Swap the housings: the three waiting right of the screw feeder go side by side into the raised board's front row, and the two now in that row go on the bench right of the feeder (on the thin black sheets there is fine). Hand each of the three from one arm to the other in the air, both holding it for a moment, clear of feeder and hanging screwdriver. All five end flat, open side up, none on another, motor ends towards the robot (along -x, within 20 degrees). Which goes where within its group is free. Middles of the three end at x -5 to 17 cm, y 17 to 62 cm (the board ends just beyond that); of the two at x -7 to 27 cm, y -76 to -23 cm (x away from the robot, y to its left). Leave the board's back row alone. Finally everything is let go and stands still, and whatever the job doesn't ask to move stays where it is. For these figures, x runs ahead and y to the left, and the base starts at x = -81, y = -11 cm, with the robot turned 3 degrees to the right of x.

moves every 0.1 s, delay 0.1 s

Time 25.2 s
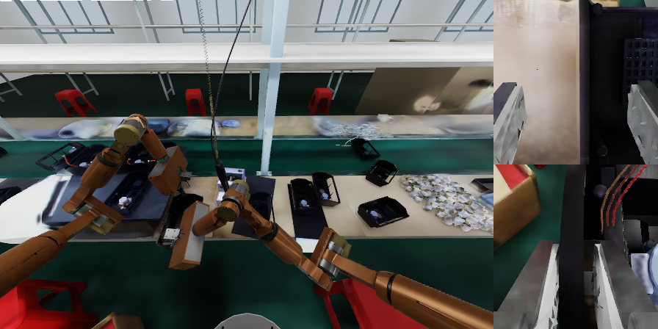C543 R441627294433575504498493600009e554625276 L441621340522597495502494400033e371605313 E500543

L501516499
L501510500
L501506499
L500503499500500500466
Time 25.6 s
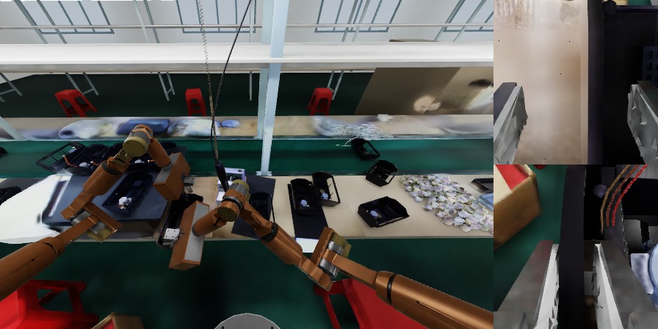C543 R441627294433575504498493600009e554625276 L442627340522598496503495400033e370608309 E500543

L500501500500500500466
L500500500500500500487
hold
hold
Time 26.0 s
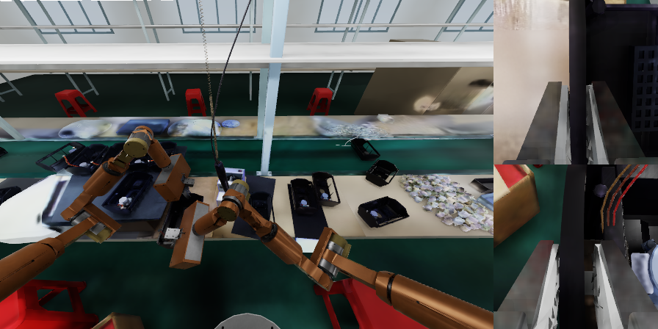C543 R441627295434575504498493600009e554625276 L442628339522598495502495400004e370609309 E500543

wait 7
R500500500499501500525
R500500500499501500525
R500500500501499500512
R500500501
hold
